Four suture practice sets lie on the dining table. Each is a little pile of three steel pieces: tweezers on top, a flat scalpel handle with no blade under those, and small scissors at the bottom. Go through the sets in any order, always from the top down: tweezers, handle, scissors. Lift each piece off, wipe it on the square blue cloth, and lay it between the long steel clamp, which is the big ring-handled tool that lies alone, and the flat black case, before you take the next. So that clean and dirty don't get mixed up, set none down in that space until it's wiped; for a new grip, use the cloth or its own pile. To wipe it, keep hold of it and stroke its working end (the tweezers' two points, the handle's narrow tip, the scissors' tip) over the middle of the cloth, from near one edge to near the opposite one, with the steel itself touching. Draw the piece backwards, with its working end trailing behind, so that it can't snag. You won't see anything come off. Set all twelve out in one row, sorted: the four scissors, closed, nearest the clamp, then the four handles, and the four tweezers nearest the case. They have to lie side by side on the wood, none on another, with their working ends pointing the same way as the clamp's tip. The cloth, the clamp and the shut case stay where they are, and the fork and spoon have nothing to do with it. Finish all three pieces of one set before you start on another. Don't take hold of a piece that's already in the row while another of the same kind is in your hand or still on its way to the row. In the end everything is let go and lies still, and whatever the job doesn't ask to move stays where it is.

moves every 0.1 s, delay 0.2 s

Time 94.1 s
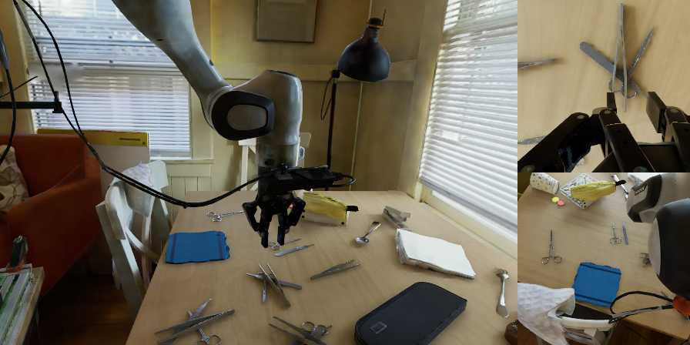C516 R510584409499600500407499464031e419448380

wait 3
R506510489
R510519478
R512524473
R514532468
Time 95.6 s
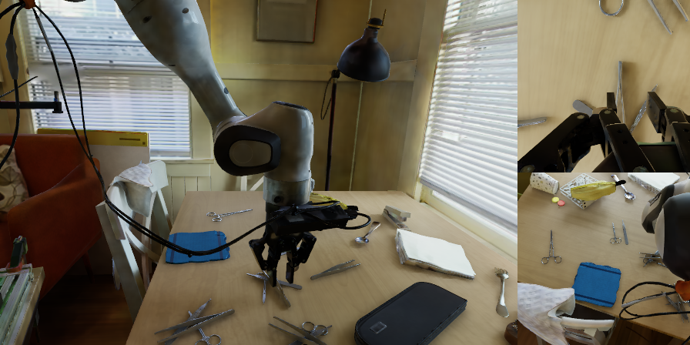C516 R514598394499600499407499464031e428454379

R507519503
R507517502
R507517502
R506515502
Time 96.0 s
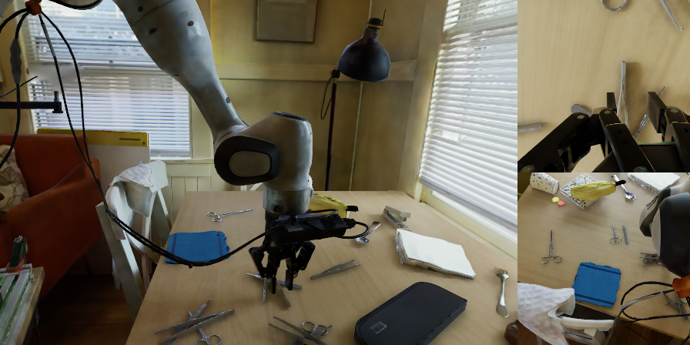C516 R514602395499600499407499464031e430457381

R506514502
R506513503
R506512503
R506512503
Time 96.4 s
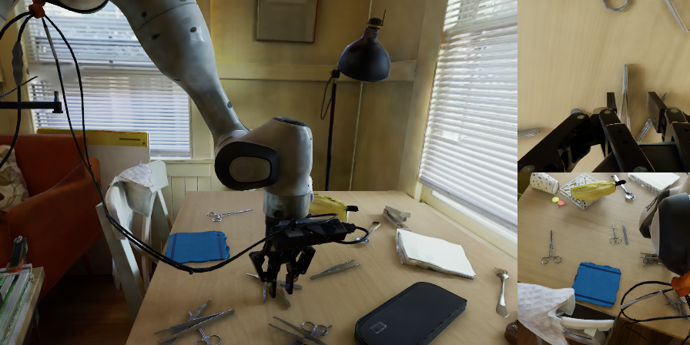C516 R514604395499600499407499464031e431458381

R505511502
R505510502
R505509502
R505509502
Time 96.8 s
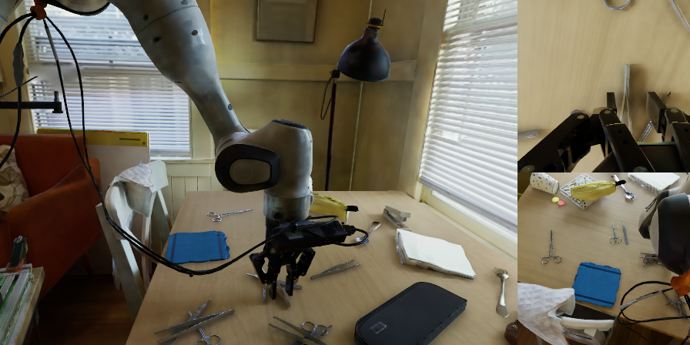C516 R514605395499600499407499464031e432459382

R505508502
R505508501
R504506501
R502504500
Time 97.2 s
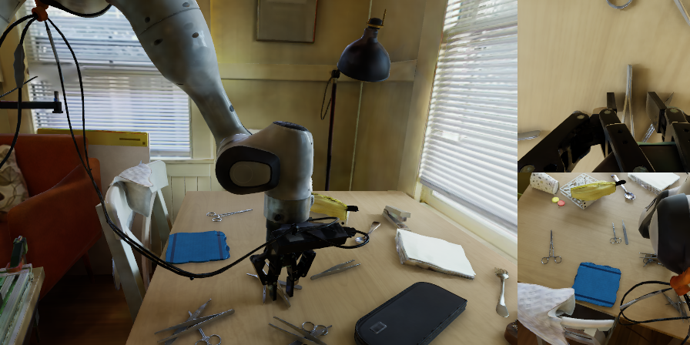C516 R515606395499600500407499464031e432460382

R500500500
hold
hold
hold
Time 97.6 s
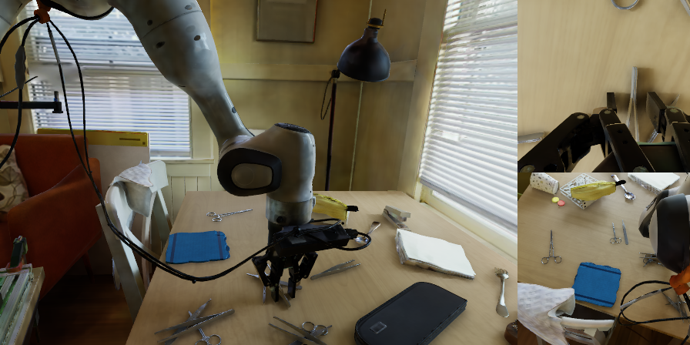C516 R516607395499600500407500464031e433460382

hold
R498500500500500500469
R498500500500500500469
R498500500500500500472
R498501499500500500482
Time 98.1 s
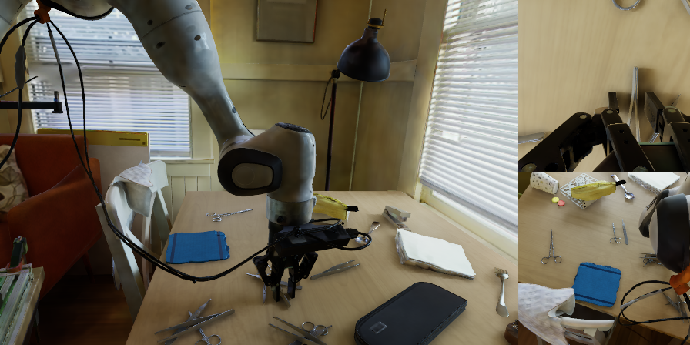C516 R516607395500600500407500464022e433460382

R498501499500500500491
R498501499500500500492
R498501499500500500492
R498501499
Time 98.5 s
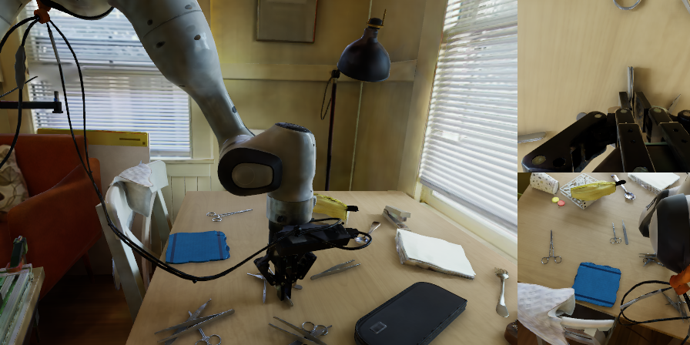C516 R516607395500600500407500464007e433460382

R498501499
R498501499
R498501499
R498493499
R498485499
R498473499
R497461499
R489449506497500499492
R479441511493499499492
R466449521490499499492
R457460528489500498492
R456472526490500498492
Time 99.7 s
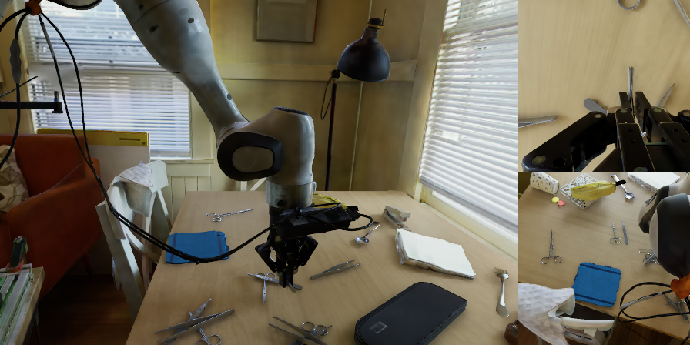C516 R516598397502600498407501462007e428456382

R456481524490501498492
R458485521490501497492
R460485522489501496492
R470485515492502497492
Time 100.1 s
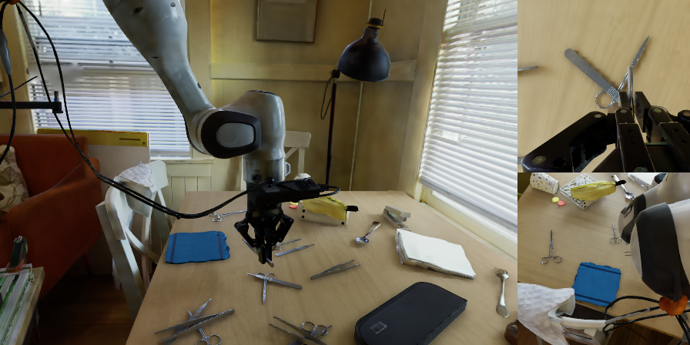C516 R504593408505599489409500459007e418451386

R470484517492502496492
R470484517492502496492
R466483519490502496492
R472483515492502497492
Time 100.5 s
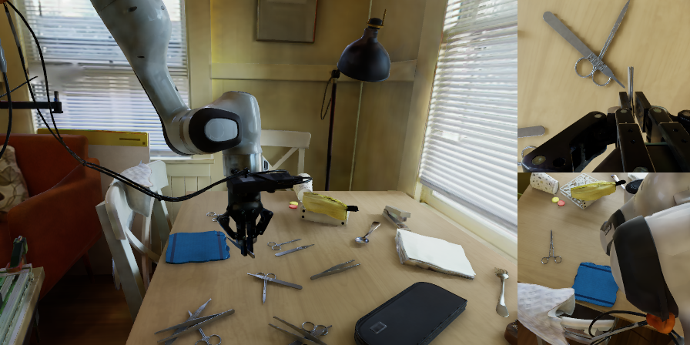C516 R495593415508598482409500458007e412449390

R471483517492502496492e480490497
R471482517491502496492e480490497
R467482519490501495492
R473482516492502496492
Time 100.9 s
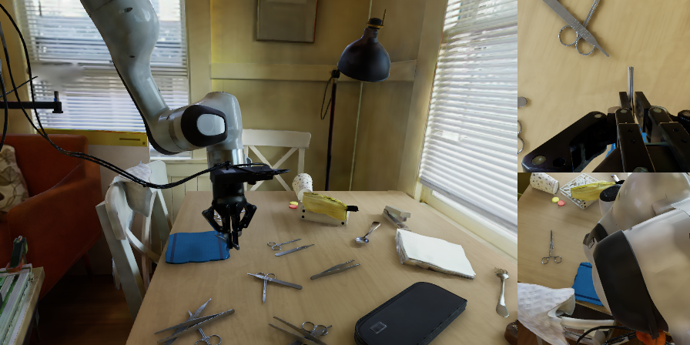C516 R486593423511596476410499457007e407449393

R472480519492501495492
R473478519491501495492
R475476519490501494492
R483477515492502494492
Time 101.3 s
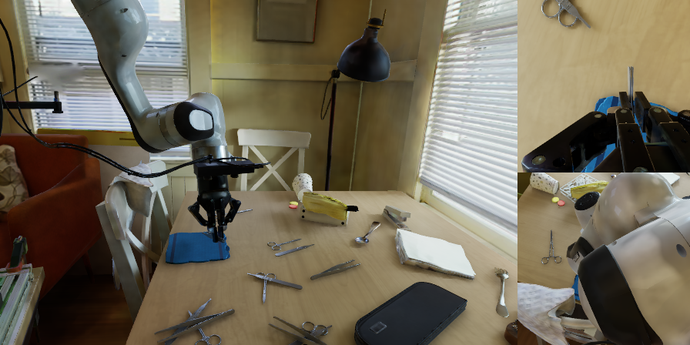C516 R476593429513594469410498456007e403449395

R487477514492502494492
R490479510492502494492
R492479509492502494492
R497481507493502494492
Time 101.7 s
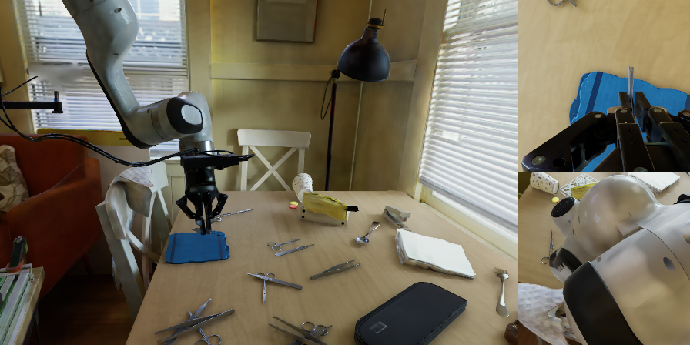C516 R469591435516592464411497455007e398449397

R501488504495502494492
R506493500496502495492
R508497498496502495492
R509499498497502495492
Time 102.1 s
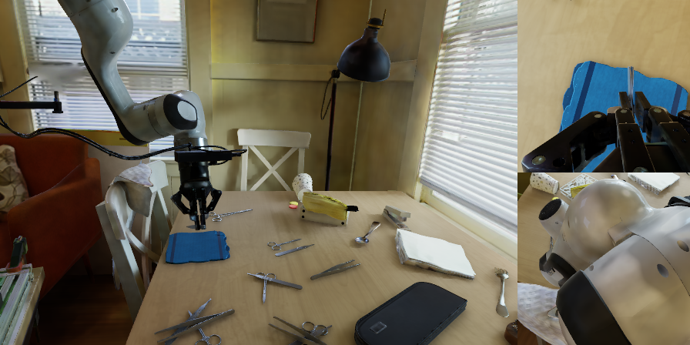C516 R465590437517590461411497455007e397449398

R509498499497502495492
R509498501498502495492
R510499503498502495492
R510498504499502495492
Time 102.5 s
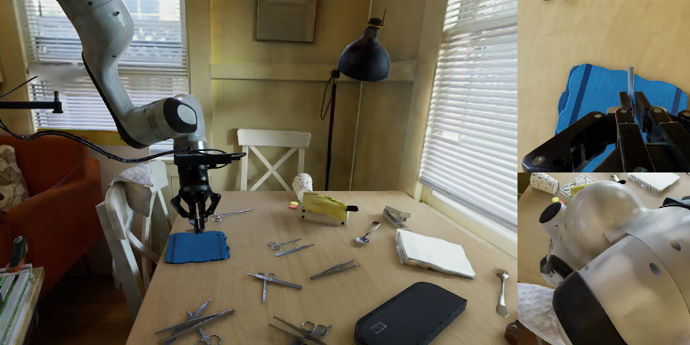C516 R465592436517590459411496455007e397450399

R510496505499502495492
R510494505500502495492
R509493505500502495492
R509492505500502495492
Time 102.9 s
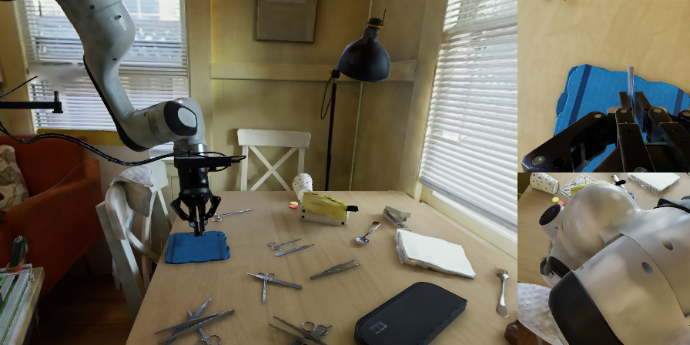C516 R465594436517589458411496455007e397451401

R509492504500502495492
R508492503499501496492
R506494501
R503496499
